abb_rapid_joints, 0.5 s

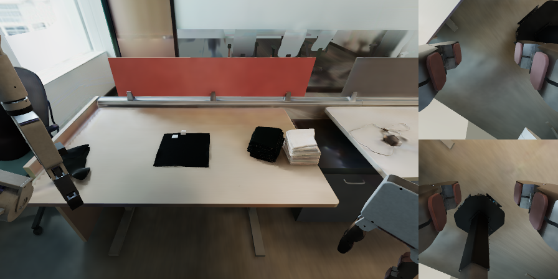R joints 152 -52 58 105 -101 132 100, 294 -438 177, -5 4 -100, -75 -66 1, 101. L joints -150 -74 114 -107 -69 149 -22, 442 441 284, -6 0 -100, -67 -74 4, 102. Torso joints 290. Base. Camera 56 2 796, 79 0 -61, 1 -100 0
T_ROB_R: MoveAbsJ [151.9,-51.7,58.3,105.0,-100.5,132.0,99.6], vmax, fine, tool0;
T_ROB_R: g_MoveTo 101.0;
T_ROB_L: MoveAbsJ [-149.7,-73.5,113.7,-106.9,-69.2,149.1,-21.7], vmax, fine, tool0;
T_ROB_L: g_MoveTo 102.0;
Set_torso [290.0];
Set_base [0.0,0.0,0.0];

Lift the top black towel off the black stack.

Set_base [23.8,-2.0,-0.1];
